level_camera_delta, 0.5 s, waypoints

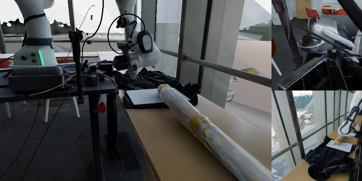R -198 170 812, -92 10 -37, -37 0 93, 10. Camera 357, 0 32 95, 100 -1 0

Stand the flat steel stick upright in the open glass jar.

R500501500501500499551
